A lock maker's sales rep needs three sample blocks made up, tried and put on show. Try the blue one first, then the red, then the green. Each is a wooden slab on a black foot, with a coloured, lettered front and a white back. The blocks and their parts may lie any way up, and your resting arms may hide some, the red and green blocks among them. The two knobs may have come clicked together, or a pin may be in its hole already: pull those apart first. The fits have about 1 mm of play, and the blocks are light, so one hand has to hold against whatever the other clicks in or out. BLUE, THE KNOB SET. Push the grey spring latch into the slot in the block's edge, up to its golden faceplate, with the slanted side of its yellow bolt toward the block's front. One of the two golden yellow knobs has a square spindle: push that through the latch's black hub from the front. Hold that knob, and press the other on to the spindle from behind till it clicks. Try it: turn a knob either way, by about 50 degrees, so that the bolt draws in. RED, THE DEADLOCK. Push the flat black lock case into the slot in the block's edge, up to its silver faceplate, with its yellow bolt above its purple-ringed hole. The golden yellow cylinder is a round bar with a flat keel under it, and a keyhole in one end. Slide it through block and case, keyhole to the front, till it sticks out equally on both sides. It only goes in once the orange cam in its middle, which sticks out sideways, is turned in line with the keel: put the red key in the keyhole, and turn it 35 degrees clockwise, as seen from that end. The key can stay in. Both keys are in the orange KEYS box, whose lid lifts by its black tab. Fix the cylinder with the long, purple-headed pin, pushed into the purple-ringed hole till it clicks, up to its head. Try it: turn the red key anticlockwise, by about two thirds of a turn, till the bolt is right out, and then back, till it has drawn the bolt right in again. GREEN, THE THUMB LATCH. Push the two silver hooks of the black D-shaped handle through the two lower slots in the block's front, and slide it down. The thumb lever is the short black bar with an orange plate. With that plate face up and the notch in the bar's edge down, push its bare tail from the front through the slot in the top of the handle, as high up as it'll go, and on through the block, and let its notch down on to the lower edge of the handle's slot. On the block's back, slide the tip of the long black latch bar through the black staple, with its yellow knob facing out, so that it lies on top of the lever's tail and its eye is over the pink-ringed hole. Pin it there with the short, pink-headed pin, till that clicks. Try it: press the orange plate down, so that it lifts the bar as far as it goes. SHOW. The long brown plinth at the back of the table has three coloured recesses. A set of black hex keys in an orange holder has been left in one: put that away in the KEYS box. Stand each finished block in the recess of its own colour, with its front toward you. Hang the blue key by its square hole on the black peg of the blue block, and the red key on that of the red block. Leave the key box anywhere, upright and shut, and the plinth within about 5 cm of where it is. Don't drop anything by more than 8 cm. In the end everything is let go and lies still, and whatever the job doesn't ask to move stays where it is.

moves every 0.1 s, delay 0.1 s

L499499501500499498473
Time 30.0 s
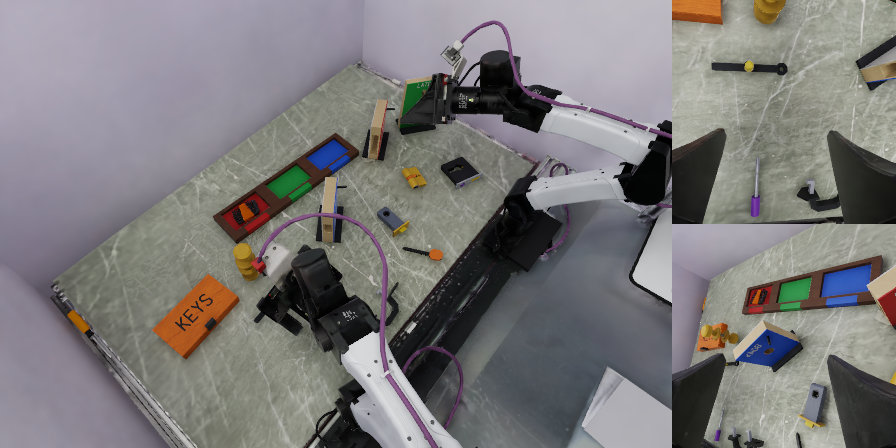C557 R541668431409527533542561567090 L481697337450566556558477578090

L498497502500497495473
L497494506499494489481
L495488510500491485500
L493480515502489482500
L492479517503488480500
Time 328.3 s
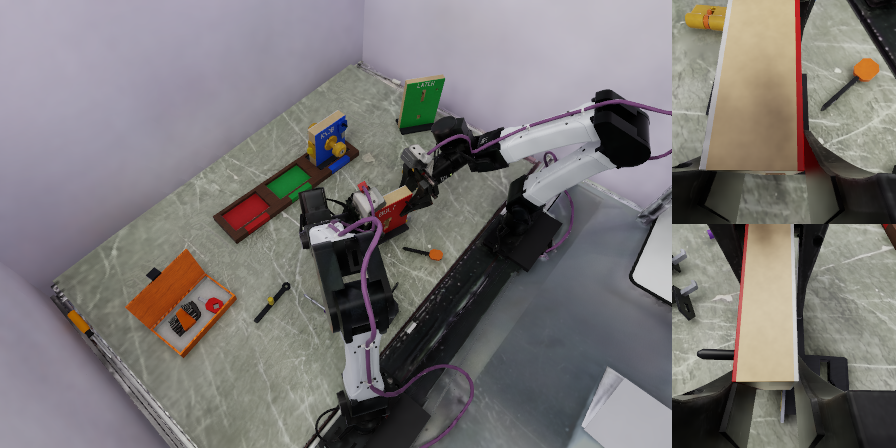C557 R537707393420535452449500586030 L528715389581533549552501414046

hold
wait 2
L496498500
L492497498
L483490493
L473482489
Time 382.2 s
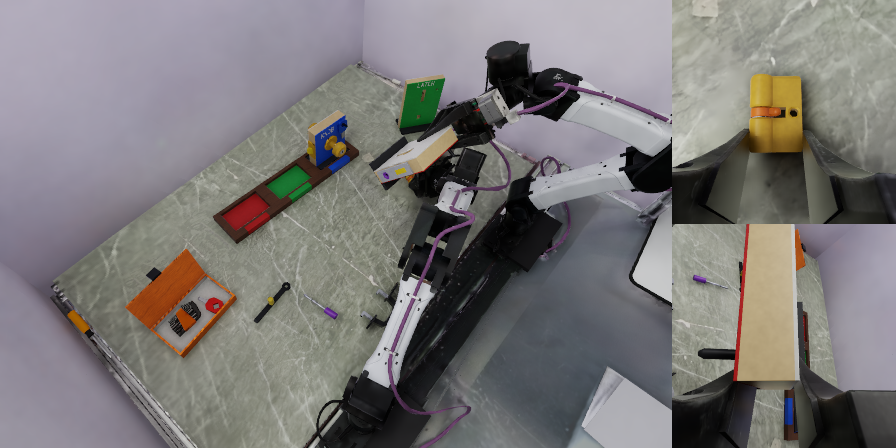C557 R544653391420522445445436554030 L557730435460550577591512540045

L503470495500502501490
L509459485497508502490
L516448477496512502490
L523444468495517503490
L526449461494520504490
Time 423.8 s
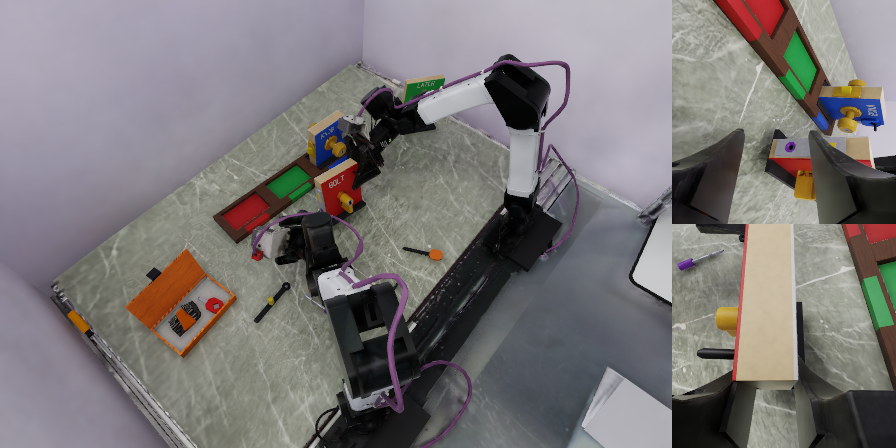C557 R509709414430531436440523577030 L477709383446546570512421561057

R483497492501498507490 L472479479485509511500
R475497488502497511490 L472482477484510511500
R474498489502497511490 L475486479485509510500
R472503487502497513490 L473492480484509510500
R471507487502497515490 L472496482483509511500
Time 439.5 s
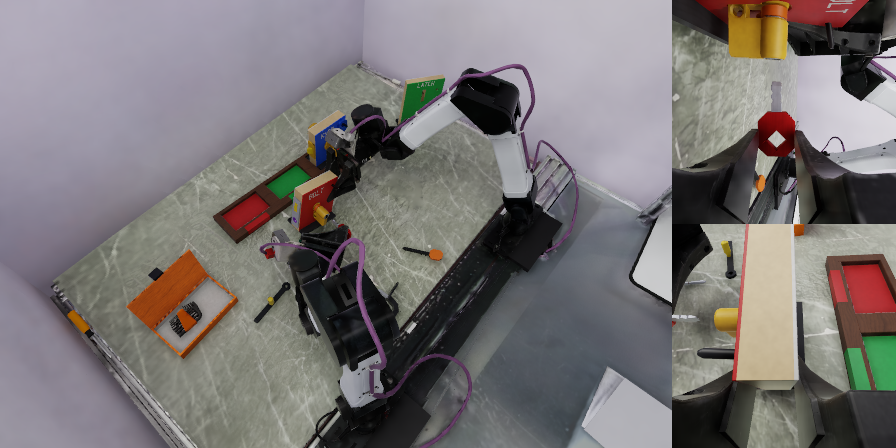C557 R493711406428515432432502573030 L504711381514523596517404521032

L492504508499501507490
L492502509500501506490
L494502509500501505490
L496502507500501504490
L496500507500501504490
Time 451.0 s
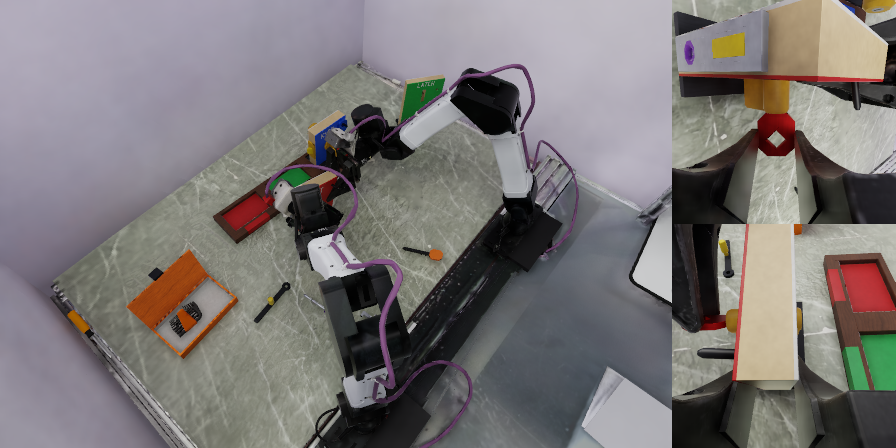C557 R493711407428515433432502573030 L495711392493564577555438556032

R501499502 L496498505
R501499502 L496498506
R501499502 L496498506
L497499506
R500500502 L498498505
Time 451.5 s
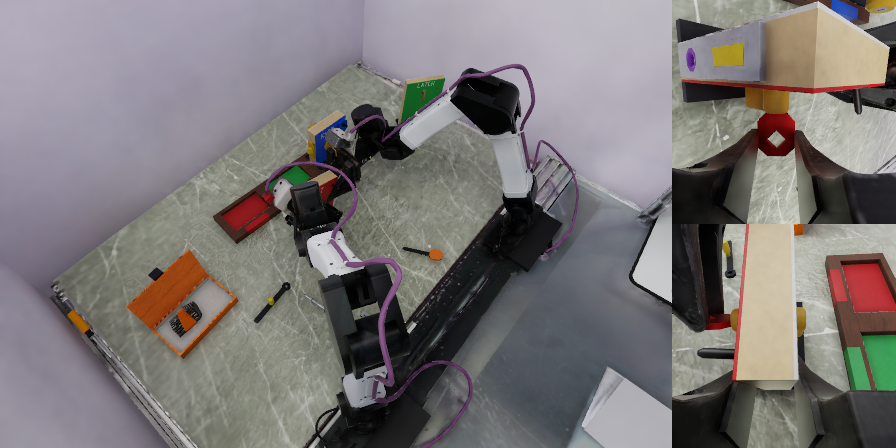C557 R494711406429515432431503572030 L494711392492565576556440557032

R497500506502503501490 L500499502
R496500507502503501490 L501499502
R496500507502504501490 L501499501
R496500507502504501490
R496500507502503501490
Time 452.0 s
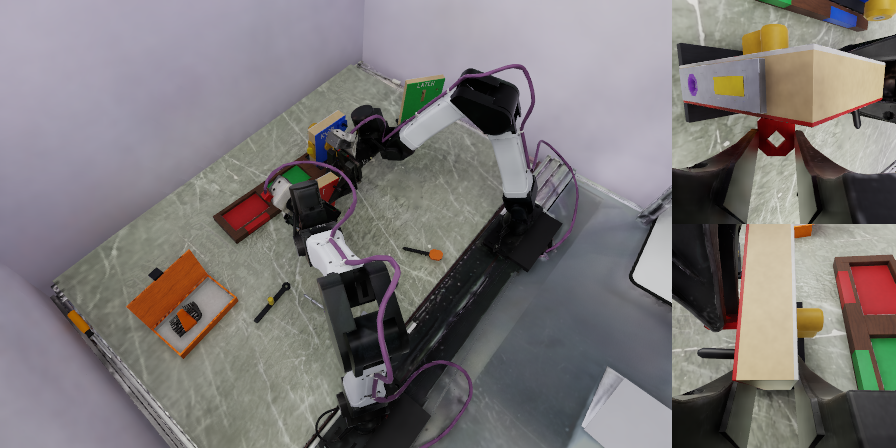C557 R494711405430514430430504571030 L493711393491564576556440557032

R496500507502503501490
R496500507502503501490
R497500506502503500490 L502500500
R497500506502503500490 L502500500
R497500506502503500490 L502500499
R498500505 L502500499
R498500503 L502500499
R498500502 L502500500
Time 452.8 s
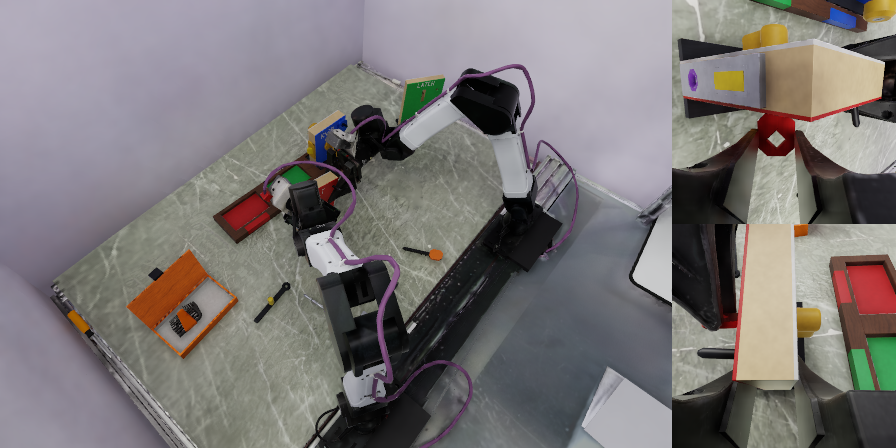C557 R494711406429514431431503572030 L493711393491564577556440557032

R499499502 L502500500
L502499500
hold
hold
hold
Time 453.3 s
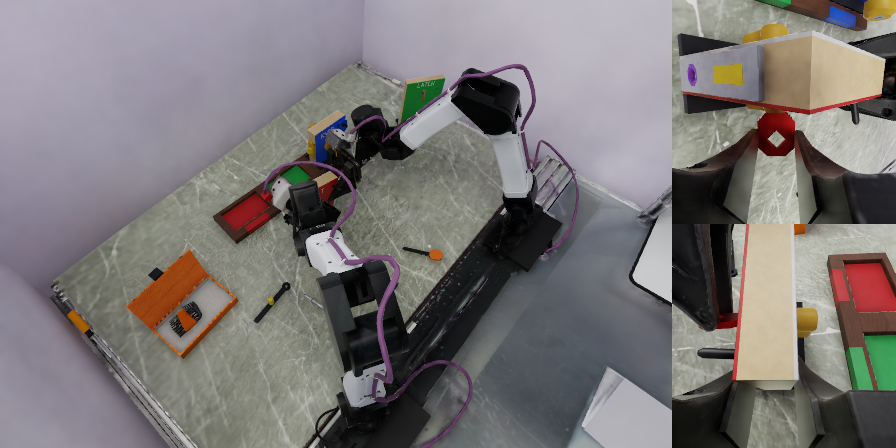C557 R494712406428515432431502573030 L493711393492564577556439557032

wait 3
L501499499
hold
L501500497500500499490
L501500496
L502500496
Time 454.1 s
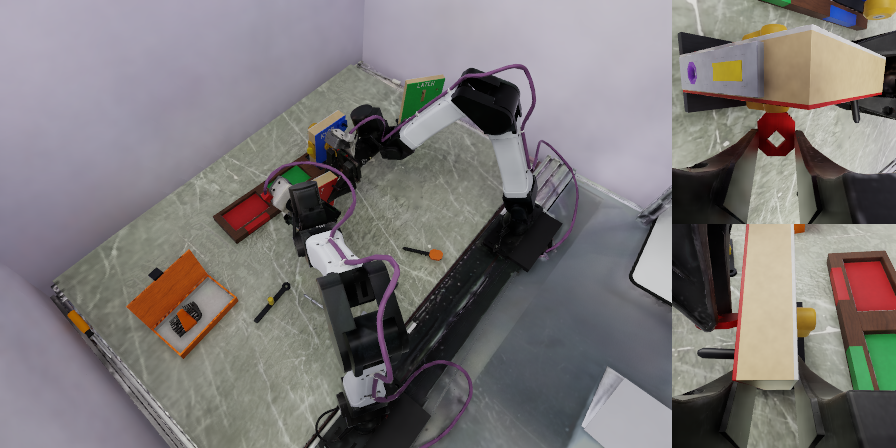C557 R494712406428516432432503573030 L494712393492564577556439556032

L503499495499500498490
R499498499 L503499495
R499498499 L503498494
L503498494
L503498494
L503499495
L503499495
L503499495
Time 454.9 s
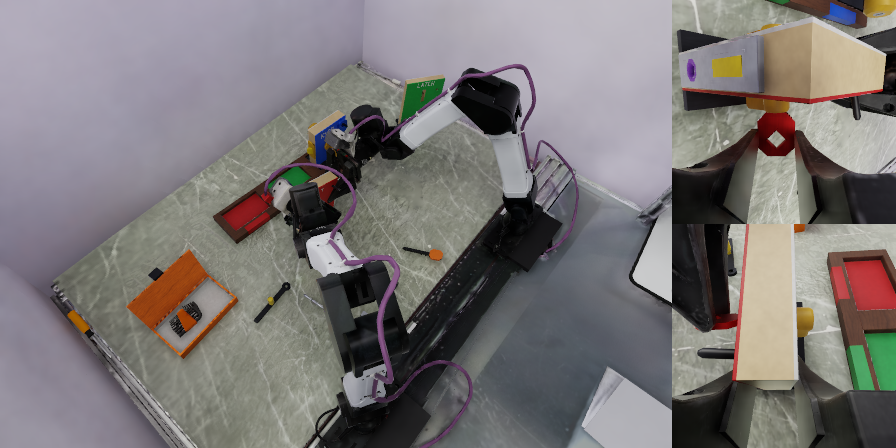C557 R494712406428516432432503573030 L494712393493564577556439556032

L502500496
L501501497
hold
hold
hold
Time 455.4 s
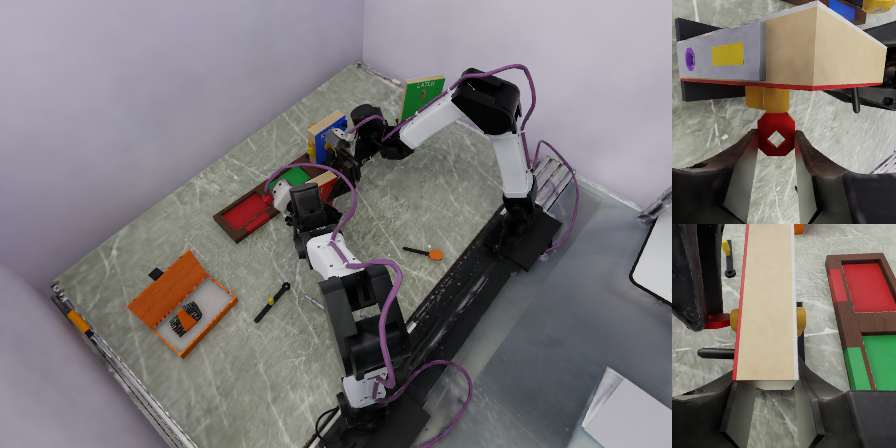C557 R493711406428515432432502573030 L495711392494564576555438556032

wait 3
L500501499
L501501499500501500490
L501501498500502500490
L501501498501504500490
L500500499500504500490
L500500499499503500490
L501499501498502500490
L503499502497500499490
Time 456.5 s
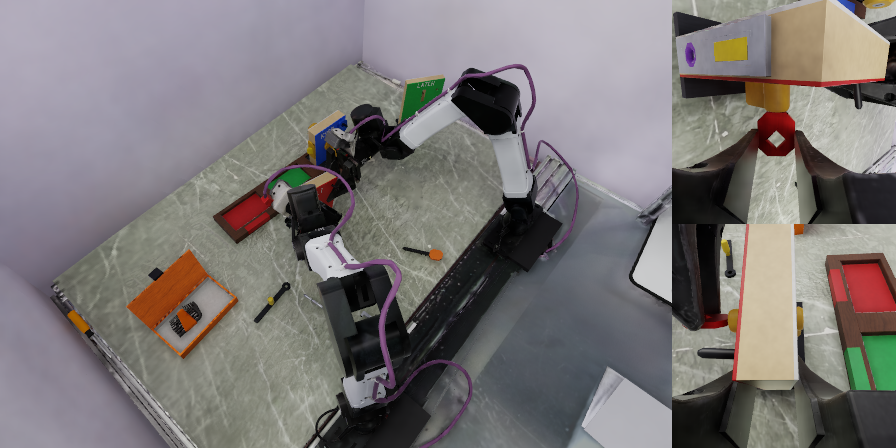C557 R493711406428515432432502573030 L495711391496564577555437555032

L503499502498499500490
L502499503498497501490
L501500503500497502490
L500501503501497504490
L498501502502499504490
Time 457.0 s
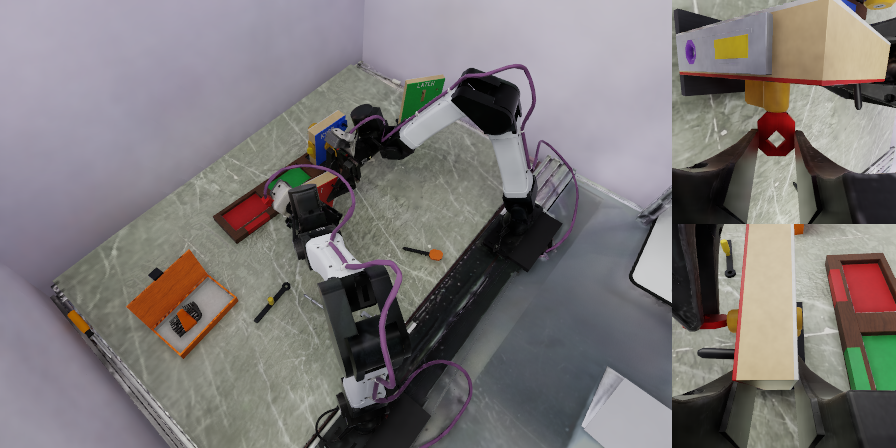C557 R493711406428515432432502573030 L495711391495565576553437557032

L496501502502501504490
L496501502501502503490
L495500501500504502490
L497500502499504501490
L497499503498503500490
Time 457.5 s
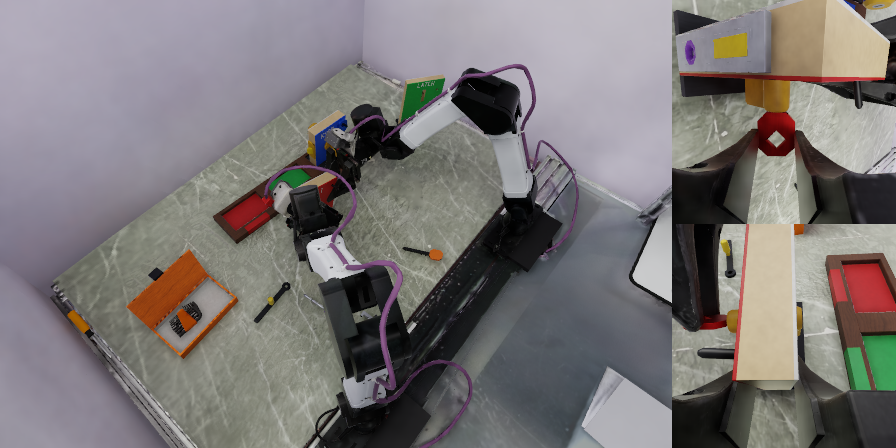C557 R493711406428515432432502573030 L495711391495564577554437556032

L499499504497501500490
L500499505497499500490
L500500506498498501490
L499500506499496502490
L498501506501496503490
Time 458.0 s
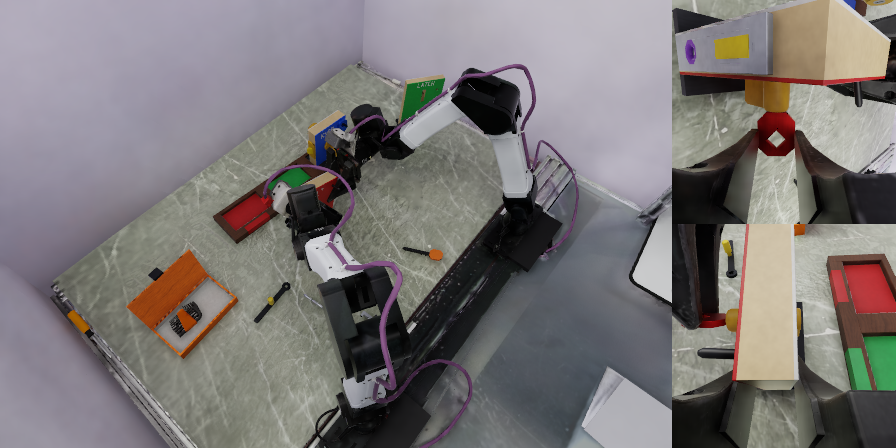C557 R494711406428515432431502573030 L496711390497565576554437556032

L498502506502497504490
L496501505502499504490
L494501504501500503490
L495501503
L495500503
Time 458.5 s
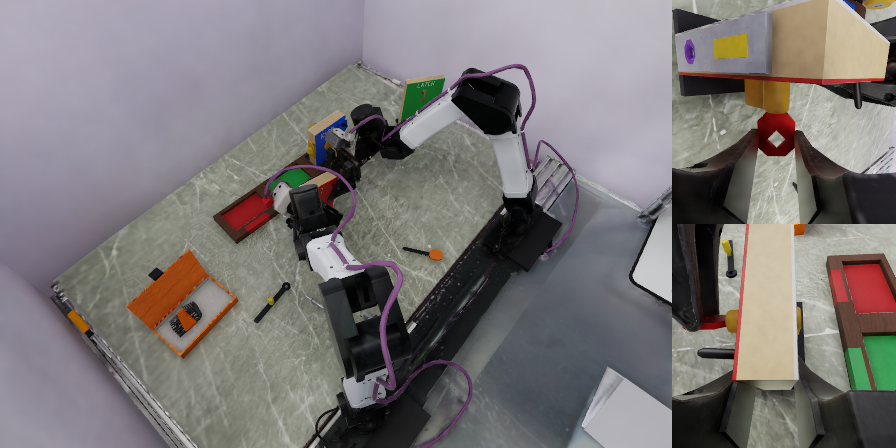C557 R494711406428515432431502573030 L496711391495564576553437556032

L496500504
L496500504
L496500504
L496501504
L496500504
L497500504
L497500504
L497500504
L497500503
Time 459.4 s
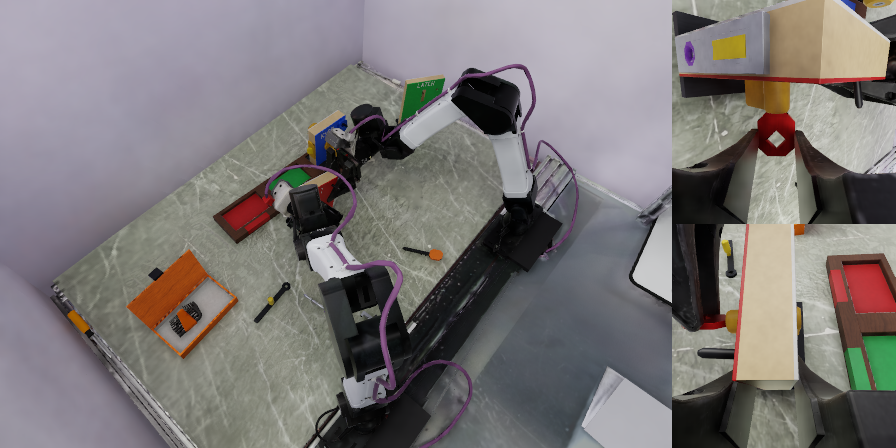C557 R493711406428515432432502573030 L496711391495564577555438556032

L498500503
L498499502
L498499501
hold
hold
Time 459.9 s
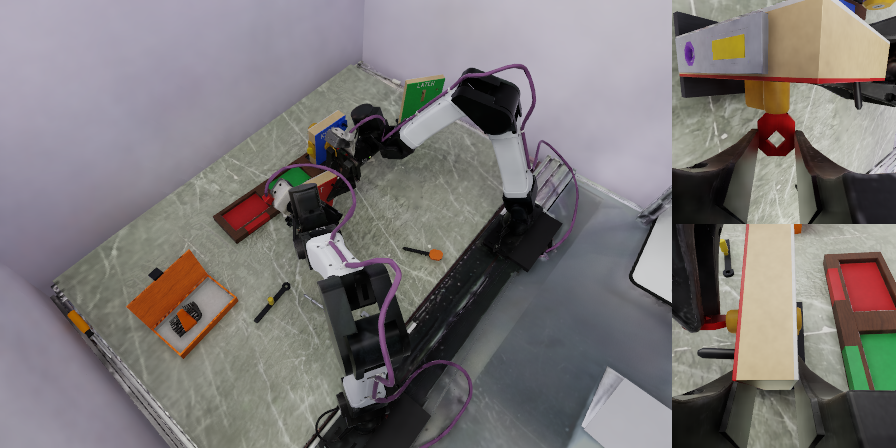C557 R493711407428516433432502574030 L495711392495564577555438556032

hold
L502499499500500500490
L504499499
L503500497501502500490
L502500495
L501500495501503500490
L501500496501503500490
L502500496499502499490
L503499497498501497490
L505499498498499497490
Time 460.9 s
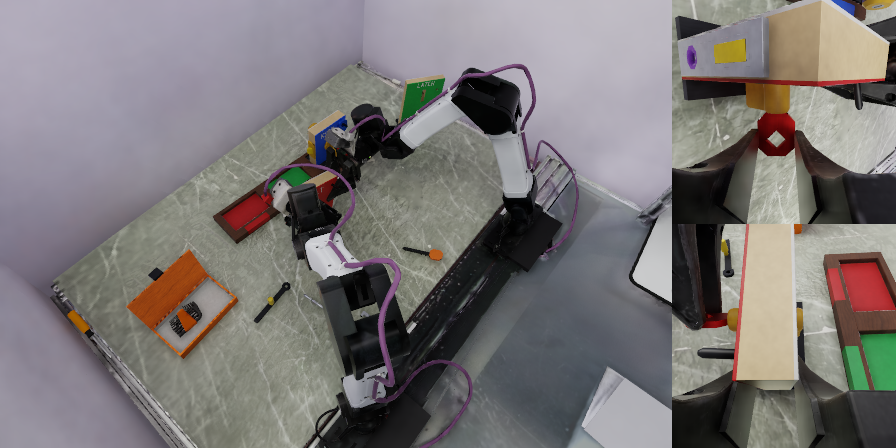C557 R493711407428516433432502574030 L495711392495564577556438555032

L507499499497498497490
L507500499499497498490
L505501499500496499490
L505502499501497500490
L504503498503498501490
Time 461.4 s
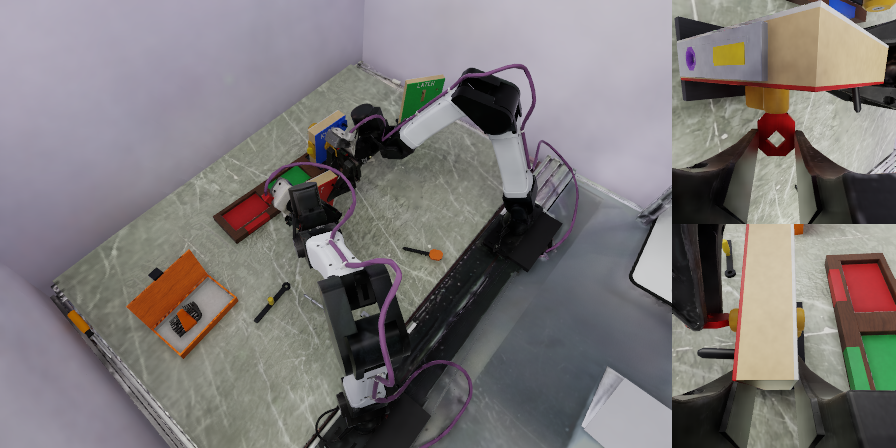C557 R493711407428515432432502573030 L495711392494564576555438556032

L502503497503500501490
L501504495503502501490
L501502495501504500490
L501502495500505499490
L502501495498504497490
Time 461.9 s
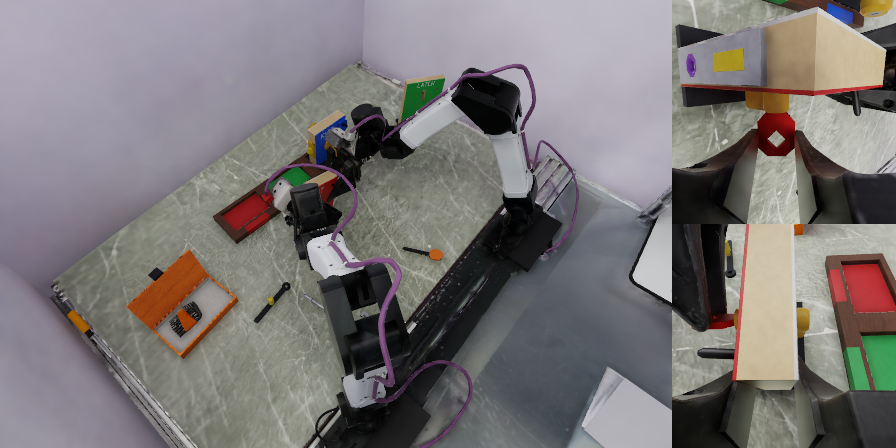C557 R493711407428515432432502573030 L494711393493562578557438555032

L503501496497503495490
L505500497496501495490
L507500498496500496490
L508501498497498497490
L508502499498496498490
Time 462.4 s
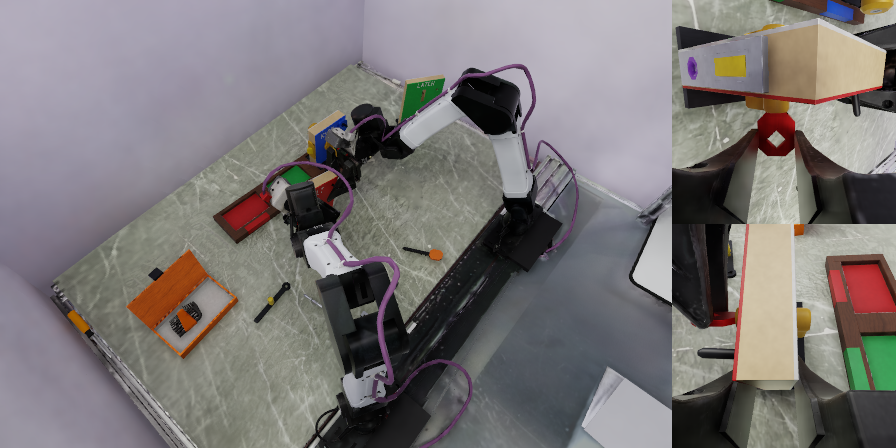C557 R493711407428515432432502573030 L494711392495564577556438555032

L506502499500496499490
L506503499502497500490
L503503497503499501490
L502504496503501501490
L502503495502503500490
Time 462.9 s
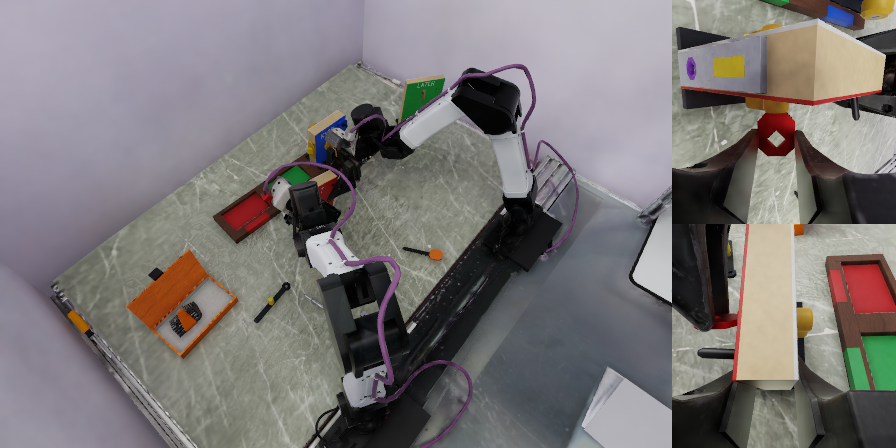C557 R493711407428515432432502573030 L494711393492563577555438556032

L502502494501505500490
L505502495500504499490
L507502495499503498490
L508502496498502497490
L508502496498501497490
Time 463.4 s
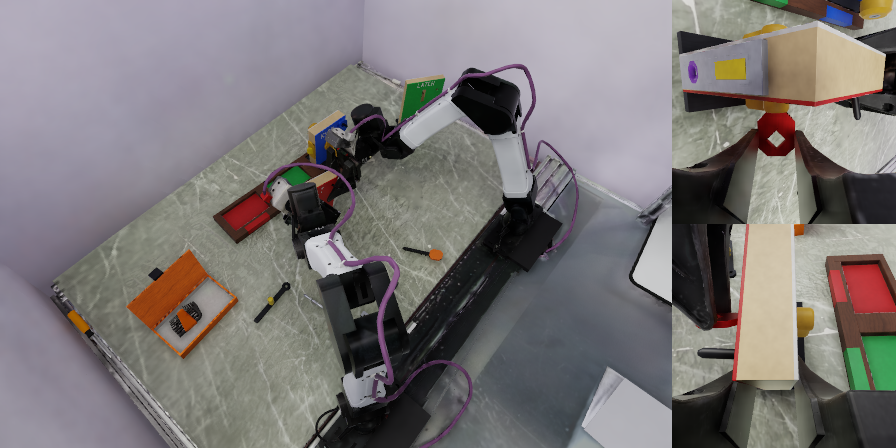C557 R493711407428515432432502573030 L493711393493562578557438555032

L508502496498501497490
L507501496498501497490
L506501496498501497490
L506501496498501497490
L505501497499501497490
L505501497
L504500498
L504500498
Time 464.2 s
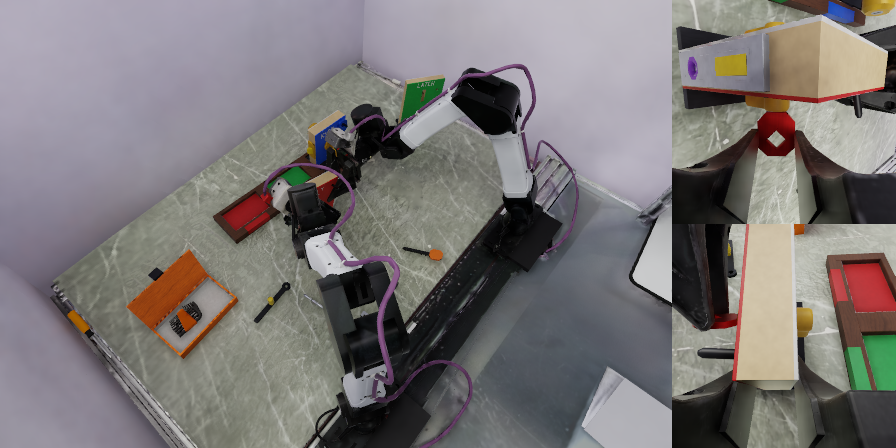C557 R494711406428515432432502573030 L494711393494563577556438555032

L503500498
L502500498
L502500498
L502500498
L502500499
L502500499
L502500499
L502500499
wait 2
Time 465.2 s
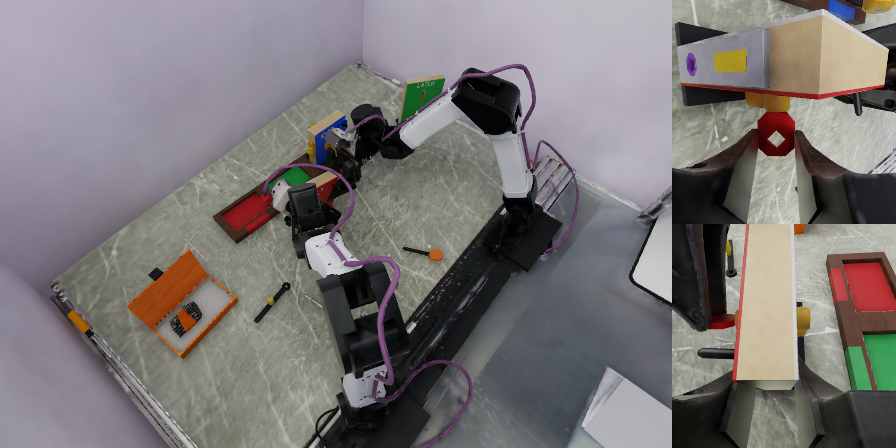C557 R494711406428515432432503573030 L495711392495564577555438556032

hold
hold
L499500500
L497499501500499500490
L497499501
L497499501
L497499501
L497499501
L497499501
L497499501
L498499501
L498499501
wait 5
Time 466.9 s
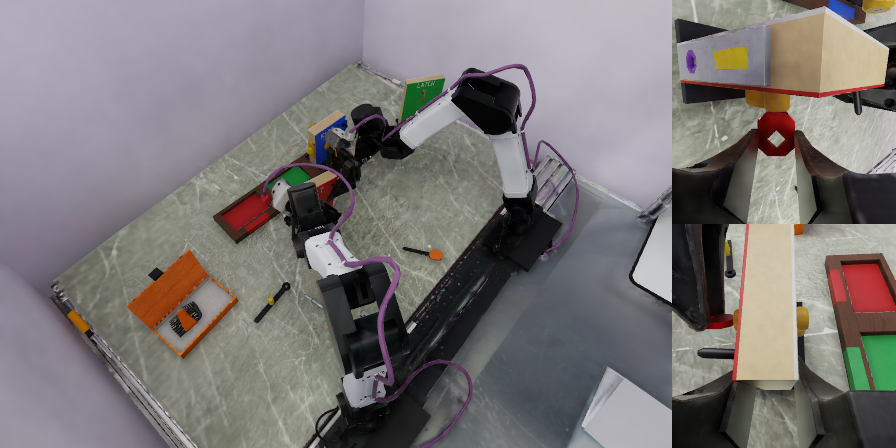C557 R493711407428515432432502573030 L495711392495564577555438556032

L499500502
L498501502
L498501502
L499501502
L499501502
L499501502
L499501502
L499501502
L499501502
L499501502
L499501502
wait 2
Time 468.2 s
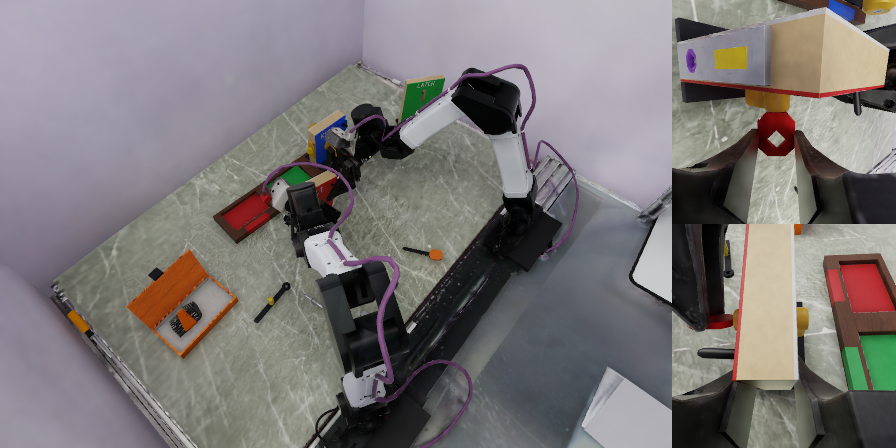C557 R493711407428515433432502574030 L494711393495564576555438556032

hold
hold
hold
L499500501
L498500501
L498500501
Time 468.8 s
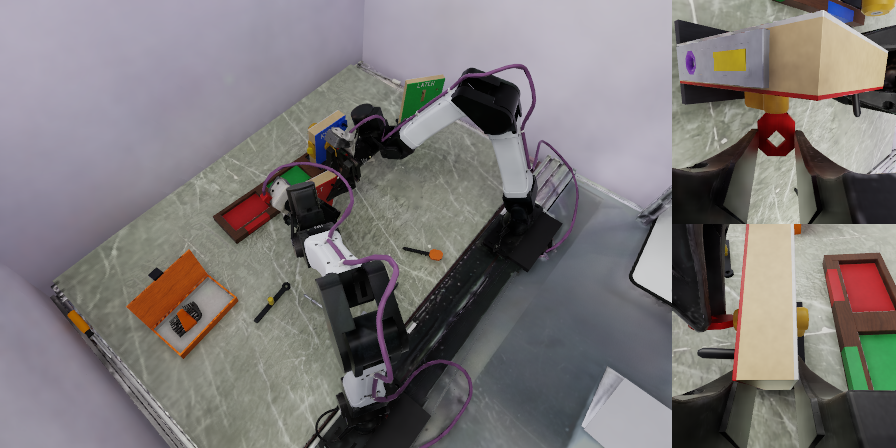C557 R493711407427515433432502574030 L494711393495564577555438556032

L498500501
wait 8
L499500501
L498500502
L498500501
hold
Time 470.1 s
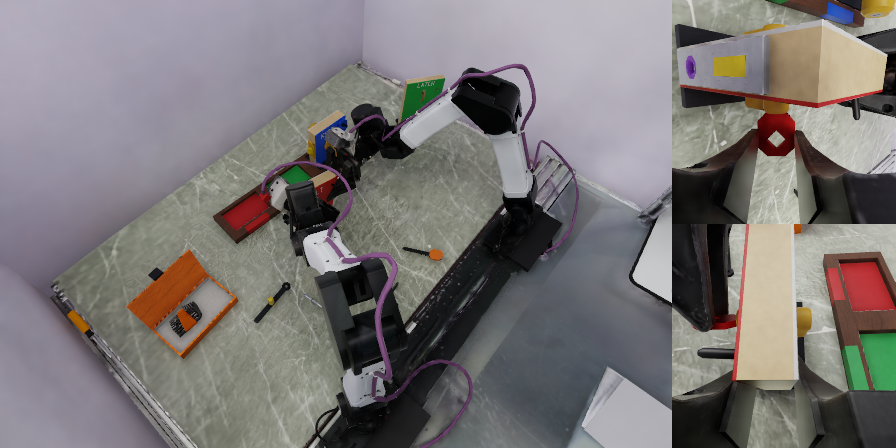C557 R493711407428516433432502574030 L494711394495564577555437556032

hold
hold
L500500500499501501517
L500500500499501501517
L500500500499500500515
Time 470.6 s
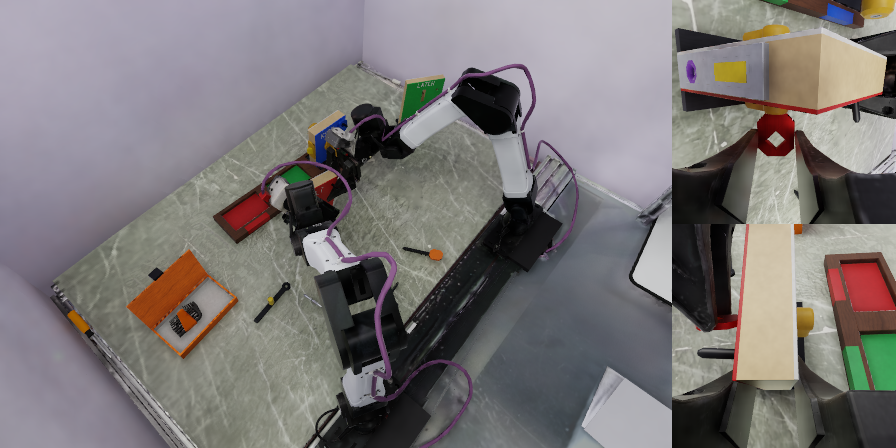C557 R494711407428515432432502573030 L493711394495564577555438555040

R499501502 L500502498
R499501503 L501503497
R498501503 L501503497
R499501503 L501502498
R498501503 L500501498
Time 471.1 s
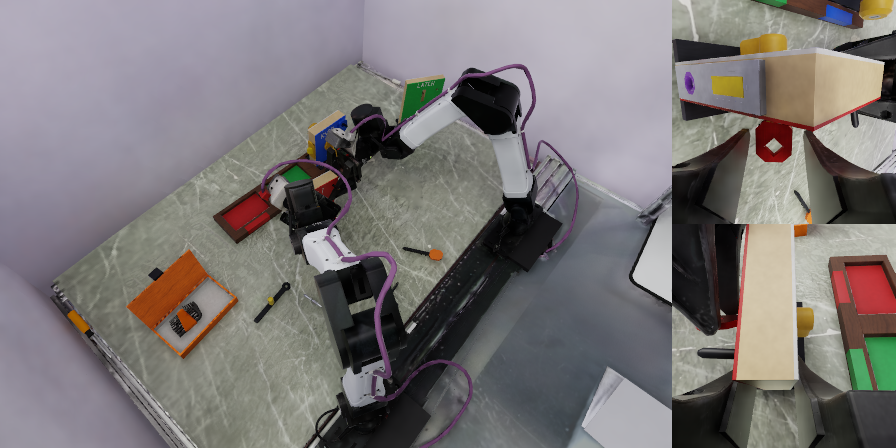C557 R494711406429515431431502572030 L493711394495564577555438555048

R499501503
R499501503
R499501503
R499501503
R499501502
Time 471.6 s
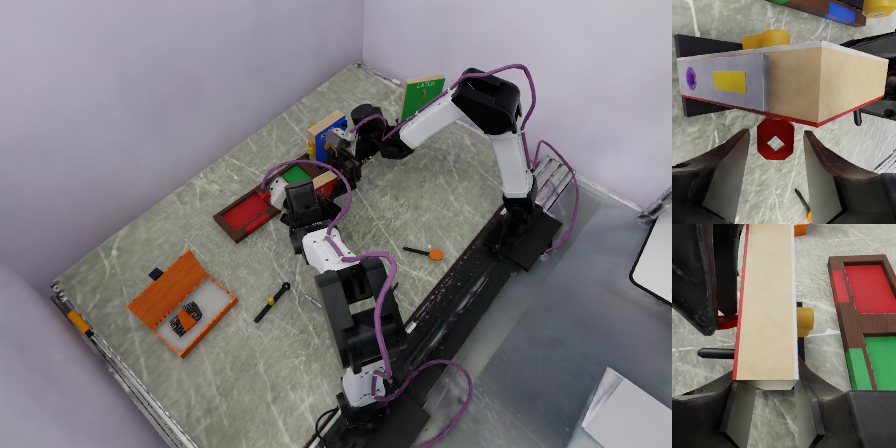C557 R494711406429515432431502572030 L493711394495565576555438556048

hold
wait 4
L500498498
L500495496
L506495485498499502500
L513494474495498503500
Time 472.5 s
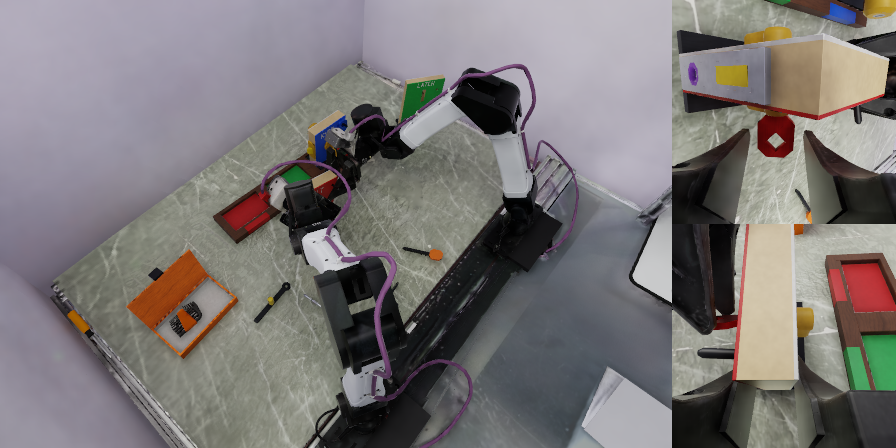C557 R493711407428515432432502573030 L493712393495565576555438556048

L520499463492497505500
L524506456489495507500
L526516454486495508500
R502499499 L521524451484493509490
R505497497 L515526449484492511490
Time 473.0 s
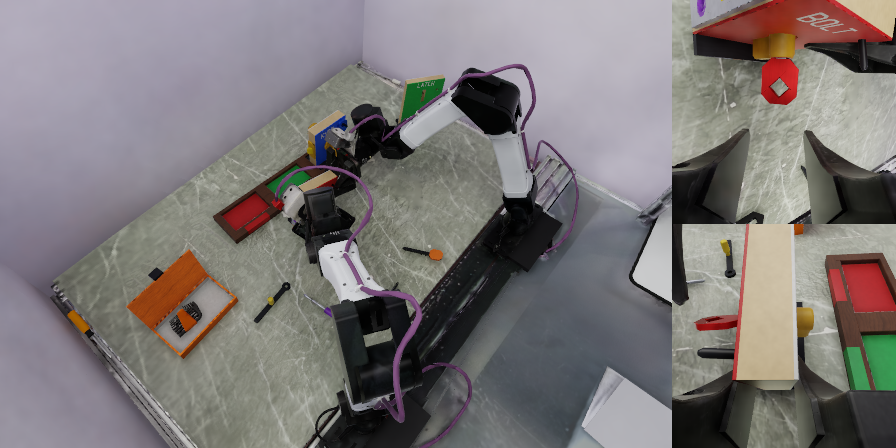C557 R493711407428515432432502573030 L501710382489570571557446562047

R507496496 L511525447485491512493
R507496496 L505519460489492510500
R511491494501499500490 L501517459490493511500
R515484492502498500490 L498518456489493513500
R520480489502498500490 L500521447488493515500
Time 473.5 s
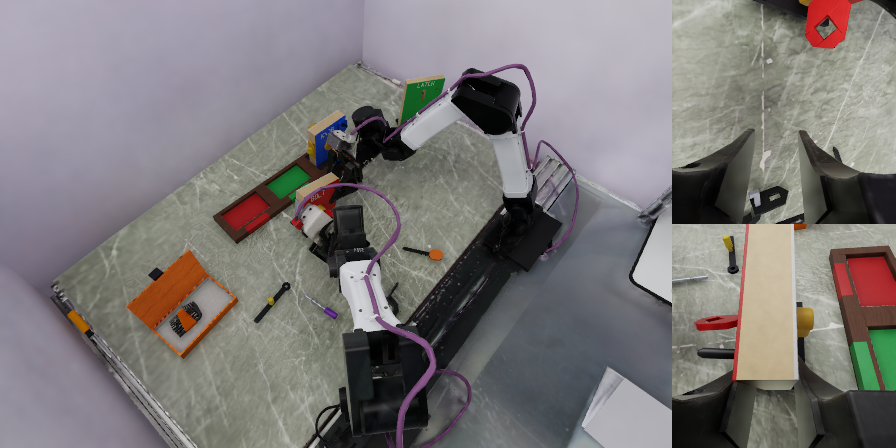C557 R495712406428516432432504573030 L505715368477576561559461571038

R524479487503497500490 L499519444488493517500
R526483485503497499490 L493519443489493519500
R527488484502497498490 L489518445489493520500
R530491482502496497490 L484518444490493522500
R533492480502496496490 L480516443490493524500
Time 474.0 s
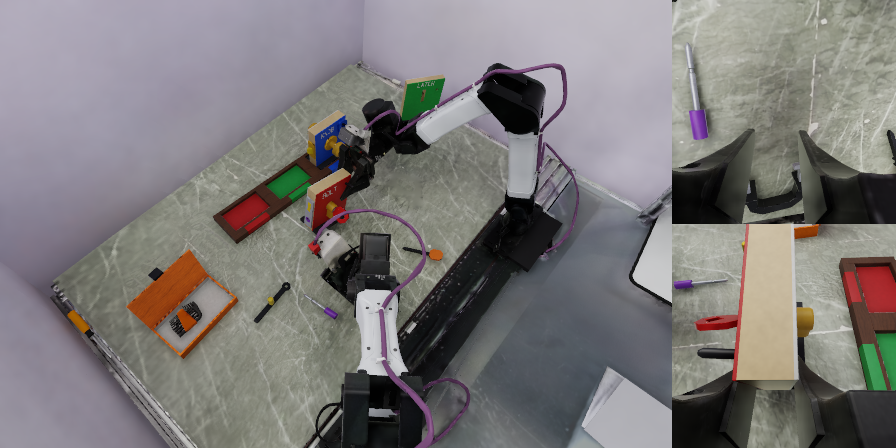C557 R502705403429518432431502572030 L508719352462576553562478575038

R528494482501496496490 L480513452492494521500
R532494480501495497490 L479510460493494518500
R535496479501495496490 L480508467494495516500
R542499477501495495490 L484507475495496513500
R544498475501494495490 L487507480495497510500
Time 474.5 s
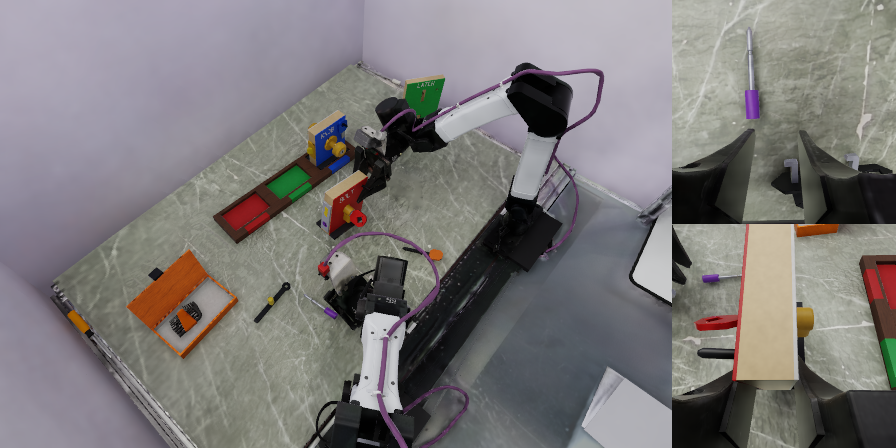C557 R513702398431522430429502570030 L504721339448570548562492578038

R544499475502494496490 L489505486496497508500
R544502475501494495490 L491506487496498506500
R546506475501494494490 L492506488496498506500
R546509476500494493490 L492506488496499506500
R547511477500494493490 L493506490497499505500
